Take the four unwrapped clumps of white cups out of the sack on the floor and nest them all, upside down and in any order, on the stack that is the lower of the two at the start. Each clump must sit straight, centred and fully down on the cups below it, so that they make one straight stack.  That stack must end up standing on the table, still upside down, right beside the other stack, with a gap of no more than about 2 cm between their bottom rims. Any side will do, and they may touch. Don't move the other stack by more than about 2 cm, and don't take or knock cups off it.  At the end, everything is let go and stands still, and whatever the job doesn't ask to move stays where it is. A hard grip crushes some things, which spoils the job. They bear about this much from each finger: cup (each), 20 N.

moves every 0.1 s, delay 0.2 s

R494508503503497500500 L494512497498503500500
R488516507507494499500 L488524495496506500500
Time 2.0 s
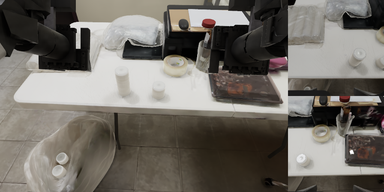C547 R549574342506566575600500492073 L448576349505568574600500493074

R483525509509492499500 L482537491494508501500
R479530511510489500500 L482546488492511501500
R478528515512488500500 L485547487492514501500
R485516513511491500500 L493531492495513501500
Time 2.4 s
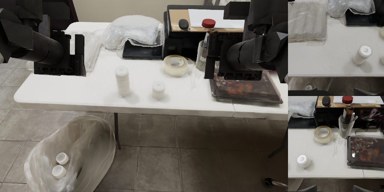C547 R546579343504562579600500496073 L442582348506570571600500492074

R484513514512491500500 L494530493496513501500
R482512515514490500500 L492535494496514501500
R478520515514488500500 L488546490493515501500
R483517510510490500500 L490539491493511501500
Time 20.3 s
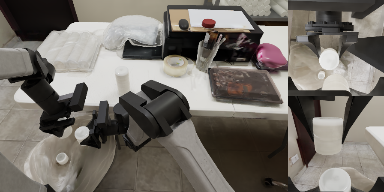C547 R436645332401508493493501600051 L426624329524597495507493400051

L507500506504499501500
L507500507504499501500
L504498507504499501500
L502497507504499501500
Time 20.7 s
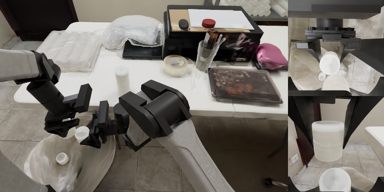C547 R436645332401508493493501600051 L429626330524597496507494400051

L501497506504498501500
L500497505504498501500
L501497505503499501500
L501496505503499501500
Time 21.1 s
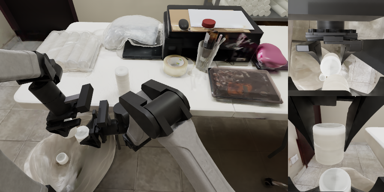C547 R436644332401508493493501600051 L429626330523597496507494400051

L500495505503499501500
L499495504503499501500
L499496503
L499498502
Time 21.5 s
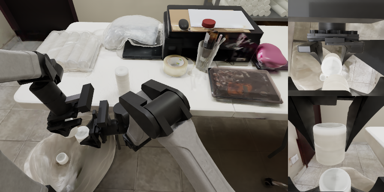C547 R436644332401508493493501600051 L430626331523597498508496400051

hold
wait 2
L505504501
L510507503
L514510504
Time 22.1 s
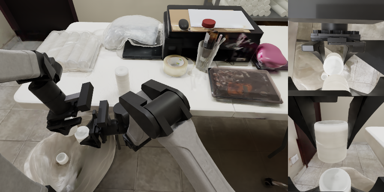C547 R436644332401508493493501600051 L430625332523597500509498400051

L515513503
L515516501
L515518500
L510516499497499500500
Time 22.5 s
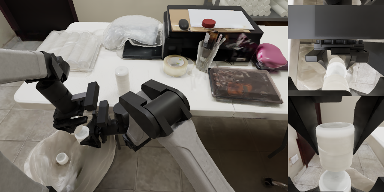C547 R436644332401508493493501600051 L434626334522597502507500400051

L504515498
L500515498
L499516496
L499517496497499500500
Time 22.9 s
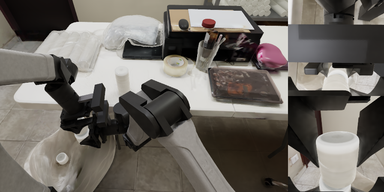C547 R436644332401508493493501600051 L437628335522597502507500400051

L499517496
L499517497
L499517497
L499517496
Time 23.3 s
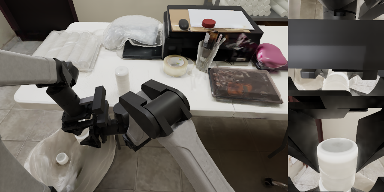C547 R436644332401508493493501600051 L437631335522597502508500400051

R499498500 L499515496
R499496500 L499514497
R498495501502499502500 L499512497
R499495501502499502500 L499512497
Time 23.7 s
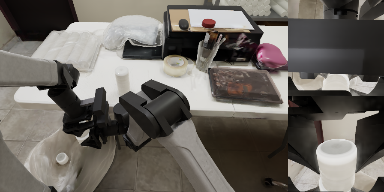C547 R436646332401510493494503600051 L437633334522597502509500400051

R498494501502499502500 L499512497
R498494501502499502500 L499512497
R498494501503499503500 L499511497
R498493501503499503500 L499510497
R498494501503499503500 L499510497
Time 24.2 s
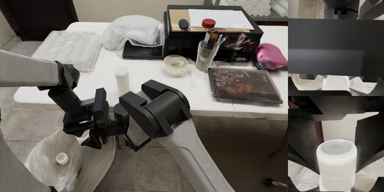C547 R437646332401510493494504600051 L437633334522597501509499400051

R498493501503499503500 L496498497
R498494501503499503500 L493487496
R498494501503499503500 L483481495
R499497501 L475478494
R500503500 L470480494
R501509499496501497500 L474482494
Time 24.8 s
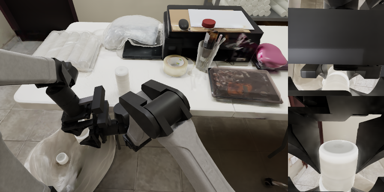C547 R436643332400506492492499600051 L436630334523597501510498400051

R502513499495501495500 L482485494499504501500
R503514499494502495500 L494491496499504500500
R503515499494502495500 L502495498500504500500
R503514499494502495500 L506497501501503500500
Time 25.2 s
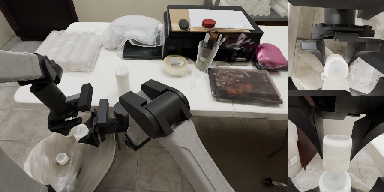C547 R435641332400504491491496600051 L428628332522597499511497401052

R503513499495501495500 L508499501
R503510499496501496500 L508501500
R502507499498501498500 L507502499
R501503500 L507503498
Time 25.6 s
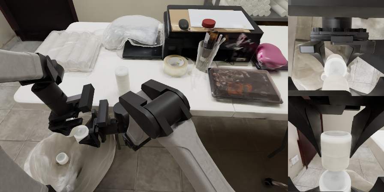C547 R435643332401507492492500600051 L430628333522597499509497400052

L505502499
L503500500
hold
hold
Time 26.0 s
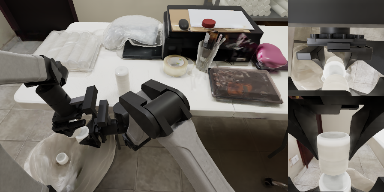C547 R436644332401508493493501600051 L431629333522597499508497400052

L500499498
L500499498
L500499498
L500499498
L500498499
L500498499
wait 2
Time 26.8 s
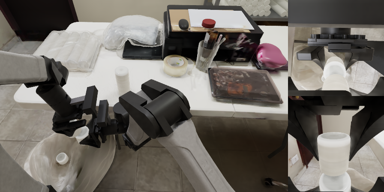C547 R436644332401508493493501600051 L431629333522597499508497400052

hold
hold
hold
hold
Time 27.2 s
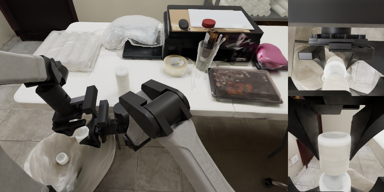C547 R436644332401507493493501600051 L431629333522598500508498400052

hold
hold
hold
hold
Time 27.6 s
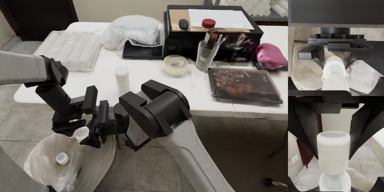C547 R436644332401508493493501600051 L431629332522597499508497400052

L506501502
L512502503
L517502504
L519503505
L513503505
L507506505
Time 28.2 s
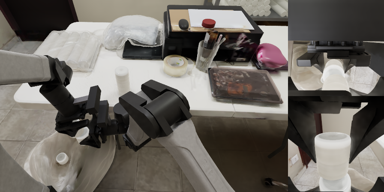C547 R436644332401508493493501600051 L435629332522597498507496400052

L502509504
L501512504
L501514502
L502516502
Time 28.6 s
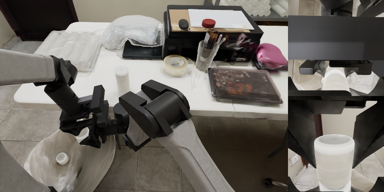C547 R436644332401508493493501600051 L437629333522598499508498400052

L501517501
L501518501
L502519500
L502516501
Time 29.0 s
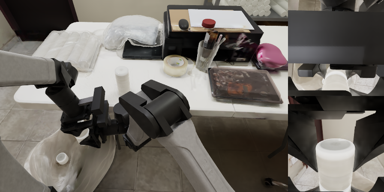C547 R436644332401508493493501600051 L437631334522598501508499400052

L501513501
L501511501
L501510501
L501510501
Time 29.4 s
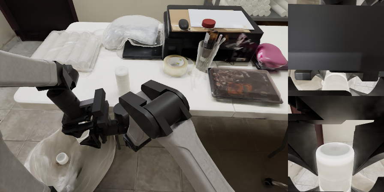C547 R436645332401508493493501600051 L437633333522597500509498400052

L501510501
L500508501
L500504501
R499498500 L500502501
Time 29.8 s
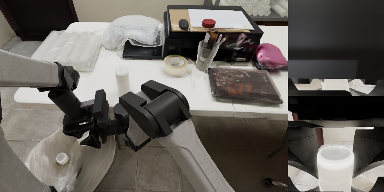C547 R436645332401508493493501600051 L437635333523597500509498400052

R499497500
R499498500
R499497501
R499497501
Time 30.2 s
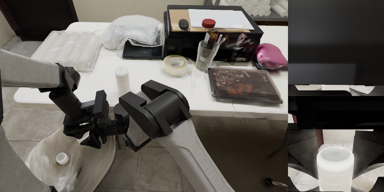C547 R436645332401508493493502600051 L437635333522597499508497400052

R499497501
R499497501
R499497501
R499497501
R499497500
R499497500
R499497501
R500497501
R499497501
R499497500
R499497500
R499497501
R499497501 L500500500500500500514
R499497500 L500500500500500500513
R499498500 L500499500500500500508
L500498497
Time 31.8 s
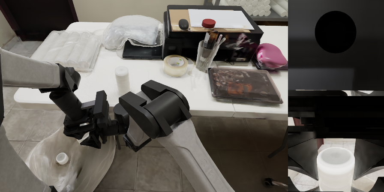C547 R436644332401508493493501600051 L437636334522598500508498400061

R501502501 L500497496
R501503501 L500497496
R501503501 L500498496
R500503501 L486497496
R500502501 L472497496
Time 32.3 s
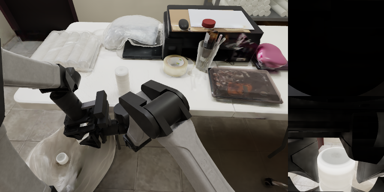C547 R436644332401507492492500600051 L437636334522598500508498400064

R500502501 L460497497
R500502501 L454496498
L455496500501503500500
L469497503501505500500
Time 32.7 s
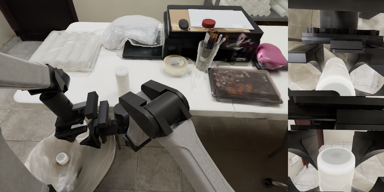C547 R436644332401507492492501600051 L429636332522597499512497401064

L469499504501505500500
L466501503501505500500
L459501503501504500500
L466500502
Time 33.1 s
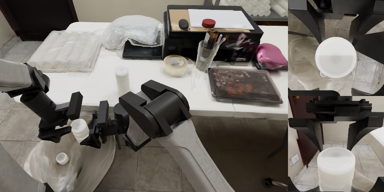C547 R436645332401508493493501600051 L417636331523597500511497401064

L468504504502503500500
L467509506503502500500
L460514505
L468510505
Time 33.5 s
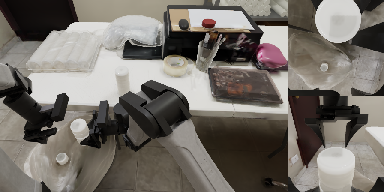C547 R436645332401508493493501600051 L406637331523597501511498401064

L476518510504500501500
L482526515506499501500
L482537518508497501500
L481543517509495501500
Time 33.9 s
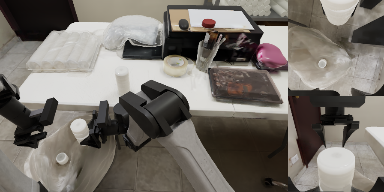C547 R436645332401508493493501600051 L398642329524597501514497401064

L481544517510495502500
L483544518510495502500
L488531517509496501500
L486530517510496502500
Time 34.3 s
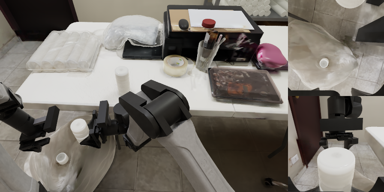C547 R436645332401508493493501600051 L393655331523597504517500402064

L483532517510495502500
L481540516510495502500
L486532512507496501500
L484530516508496501505
